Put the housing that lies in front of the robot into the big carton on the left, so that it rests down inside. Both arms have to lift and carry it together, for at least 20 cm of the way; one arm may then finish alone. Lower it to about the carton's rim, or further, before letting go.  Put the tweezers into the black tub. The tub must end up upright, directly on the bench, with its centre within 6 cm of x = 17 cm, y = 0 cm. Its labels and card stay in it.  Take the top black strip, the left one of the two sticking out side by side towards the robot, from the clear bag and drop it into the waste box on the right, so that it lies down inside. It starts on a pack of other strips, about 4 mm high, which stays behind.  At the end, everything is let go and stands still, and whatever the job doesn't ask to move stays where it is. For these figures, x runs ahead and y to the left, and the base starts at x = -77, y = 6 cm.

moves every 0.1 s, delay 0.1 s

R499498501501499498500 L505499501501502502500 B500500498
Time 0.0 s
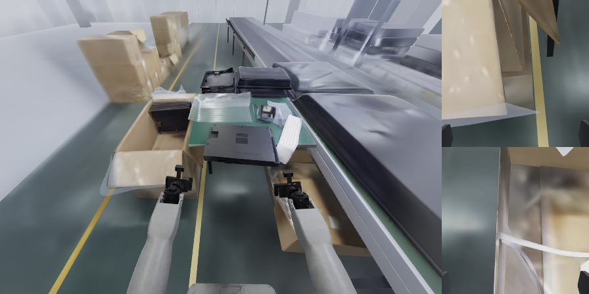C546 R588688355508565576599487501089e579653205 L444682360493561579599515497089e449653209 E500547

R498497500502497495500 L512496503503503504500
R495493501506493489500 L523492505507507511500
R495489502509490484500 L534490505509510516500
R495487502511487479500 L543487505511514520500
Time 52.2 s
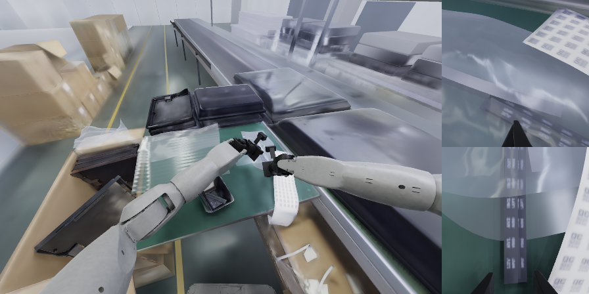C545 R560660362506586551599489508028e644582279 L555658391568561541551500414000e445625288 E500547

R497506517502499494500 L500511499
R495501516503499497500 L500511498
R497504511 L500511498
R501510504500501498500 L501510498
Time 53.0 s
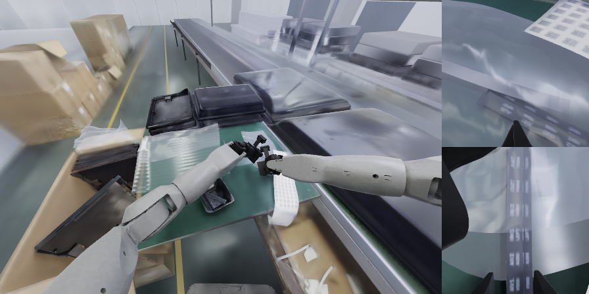C545 R559665370513584553598480507028e637578288 L555663392568561541551500414000e446625288 E500547

R502512495 L500509498
R501510496e501512494 L500509498
R500505499e501510495 L499509498
R501506497 L499508497
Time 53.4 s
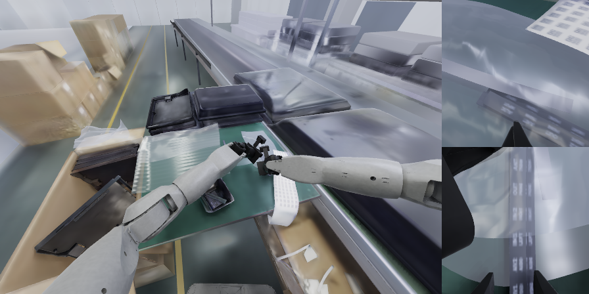C545 R559667370513583554598480507028e637581287 L555664392569560541551500414000e447626288 E500547

R502504497 L499508497
R502504497 L499508497
R502504498 L499508497
R501504498 L499507497
R501504498 L499507497
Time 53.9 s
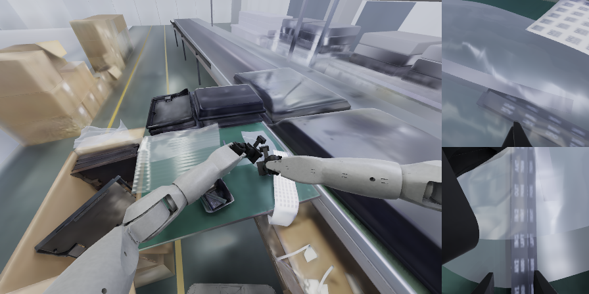C545 R559667370513583554598480507028e637582287 L555664392569560541551500414000e447626288 E500547

R501503498 L499507497
R504504498500500500490 L499506497
R506505498500500500490 L499506497
R507505498499500500484e504513490 L499506497
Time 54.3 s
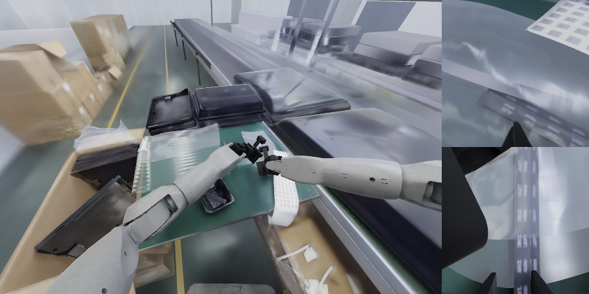C545 R558667370512583554598480508021e637582286 L556664392569560541551500414000e447626287 E500547

R507504498499500500490e505515489 L499506497
R506506495 L498506498
R504504495 L498506498
R503501490 L498506497
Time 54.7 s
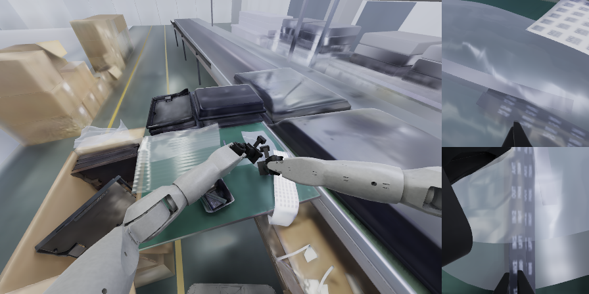C545 R559667371512583555598481508005e638585284 L556664392569560541551500414000e447626287 E500547

R502500484498499501500 L498506498
R501499475498498503500e514506483 L498506498
R499500467498498504500e519517473 L498505498
R498503459498498506500 L498505498
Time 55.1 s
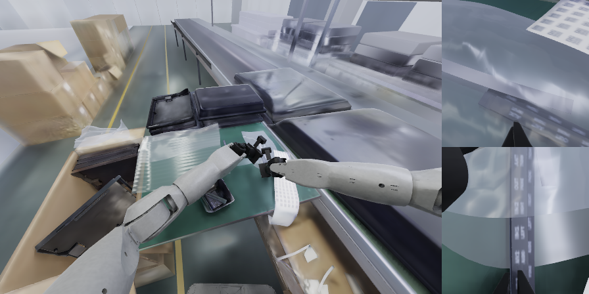C545 R560666365509583554598483509005e641584281 L556664392569559541551500414000e447626287 E500547

R497504456498498507500e520514469 L498505498
R498500470499499505500e515514475 L498505498
R498498469500500505500e515512475 L497505498
R497498463500500506500 L497505498
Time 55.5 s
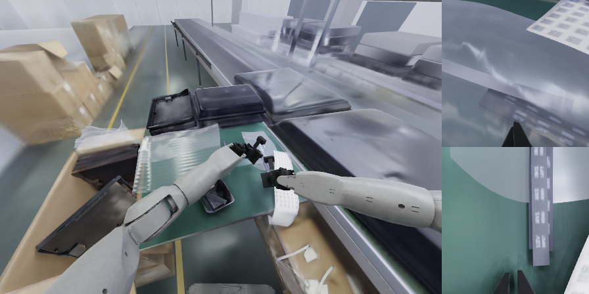C545 R558667352502584554599490512005e647590271 L556665392569559541551500414000e447626287 E500547

R497496470500500505500 L498505498
R499485472502500504500 L498505498
R496475466503500505500 L498505498
R495471464503500505500 L497505498
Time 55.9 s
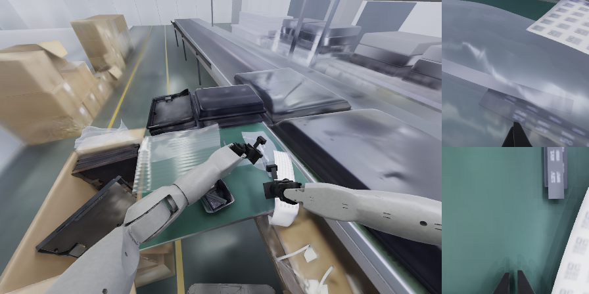C545 R556666339496584554599496513005e651590265 L556665392569559541551500414000e447626287 E500547

R497468470504500504500e513449511 L498505498
R496463485506501504500e510459509 L498505498
R496466487505501503500e509468503 L498505498
R497475489503500502500e507479500 L497505498
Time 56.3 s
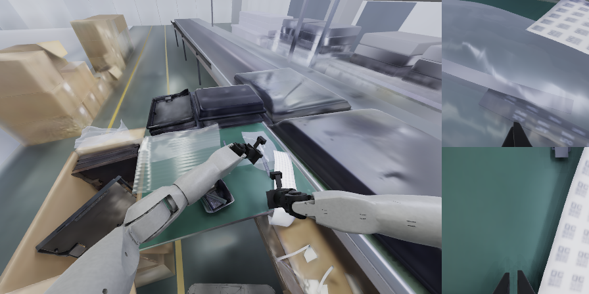C545 R555661328493583555599499513005e655581265 L556665392569559541551500414000e447626287 E500547

R499483499503501501500 L497505498
R500490506503501501500 L497505498
R501495504 L498505498
R500495503 L498505498
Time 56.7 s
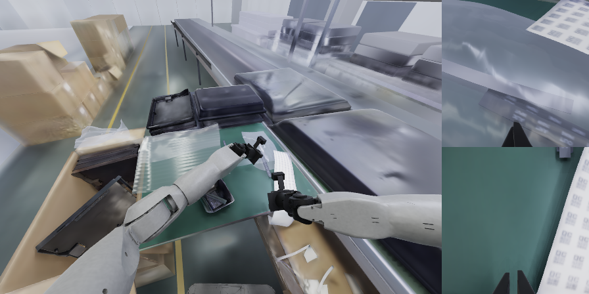C545 R554657325491582557599501514005e656576265 L556665392569559541551500414000e447626287 E500547

R500495503 L498505498
R501496503 L498505498
R501496502 L497505498
R500497501 L497505498
R500498501 L498505498
R499498500 L498505498
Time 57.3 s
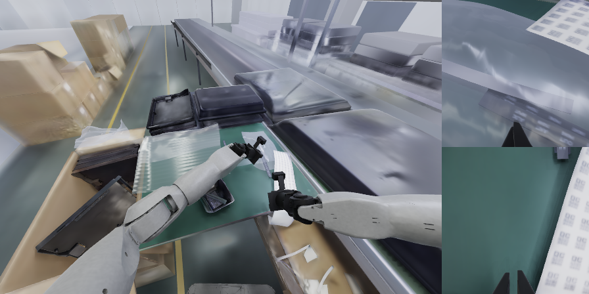C545 R554656326491582557599501514005e657576265 L556665392569559541551500414000e447626287 E500547

R499498500 L498505498
R500498500 L497505498
R500498500 L497505498
L497505498
L498505498
R501497506500500500523 L498505498
R502496512499500500523 L498505498
R505493528498500499514e499508497 L497505498
R508490541e498511498 L497505498
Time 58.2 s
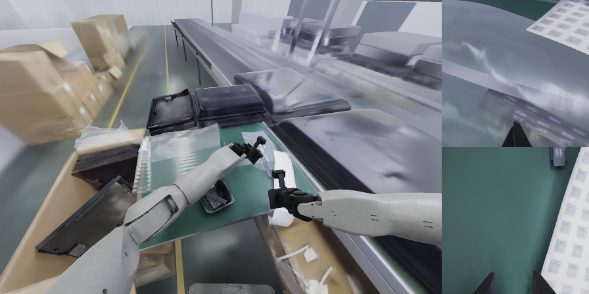C545 R555655329491582557599501513027e656576265 L556665392569559541551500414000e447626287 E500547

R512491551497499499500 L497505498
R515498551494499498500 L498505498
R509498547496501497500e488509513 L498505498
R502494545500502497500e484514516 L498505498
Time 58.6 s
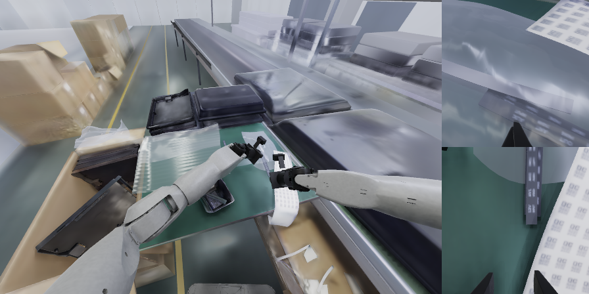C545 R560652349493584553599500513028e655578267 L556665392569559541551500414000e447626287 E500547

R499510526498503496500 L497505498
R497525506495502495500 L497505498
R496516502497501497500 L497505498
R496506504499501499500 L498505498
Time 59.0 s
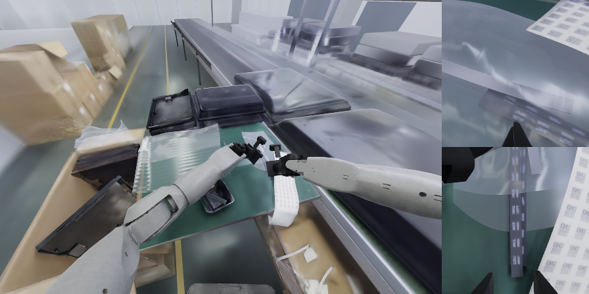C545 R561654359499585553599495510028e649582272 L556665392569559541551500414000e447626287 E500547

R498501502 L498505498
L498505498
L497505498
L497505498
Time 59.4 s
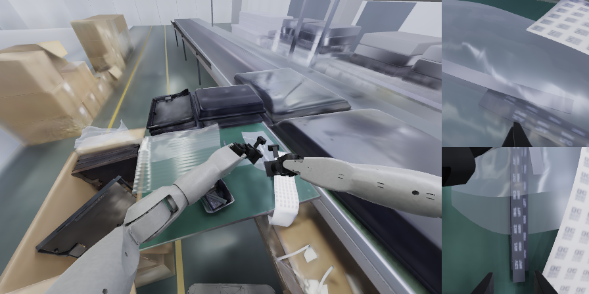C545 R560655360501585553599494509028e648583274 L556665392569559541551500414000e447626287 E500547

L497506498
L498505498
L498505498
L497505498
L497505498
R500503505498500498493 L497500499
R501508511497500496493 L498494499
R501513517496500494500 L497492505
R500514519495499493500 L498489510
R499507514497499495500 L498490510
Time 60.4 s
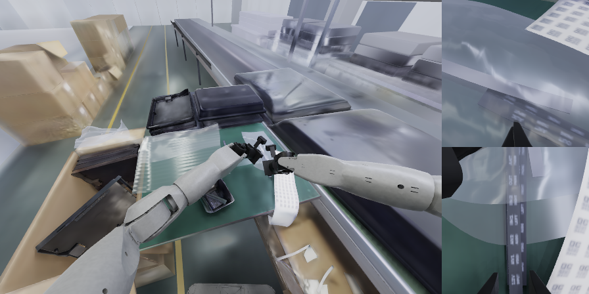C545 R561661363506588548599489509021e644584278 L556665392569560540550499414000e448626288 E500547

R499502515498500496500 L497492512
R501504513498500496500 L497493513
R502506513498500496500 L497493513
R499501510 L497494511
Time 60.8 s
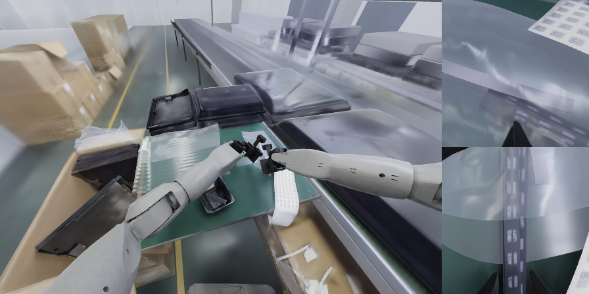C545 R561664368510589544598484509021e639581284 L556664394569561538550498413000e449624289 E500547

R500504504 L497496508
R501505503 L497497507
R502507503 L497499507
R501505502e498511496 L496499507
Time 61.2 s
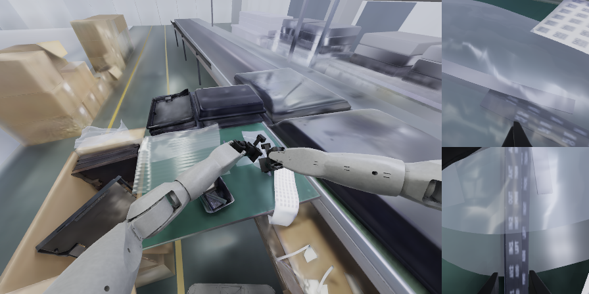C545 R561666371512589543598483509021e637582286 L556665394570561538549498413000e449624290 E500547

R500506500e498515494 L495501506
R502511495 L496503506
R504513494 L495504506
R502507497 L495505505
